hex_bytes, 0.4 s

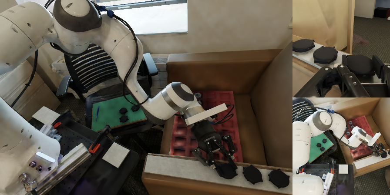R 146 577 211, 33 20 -92, -94 1 -33, 46. Camera 545, -13 71 70, 98 19 0

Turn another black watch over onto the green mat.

8768FE52173B50E7CAEE1
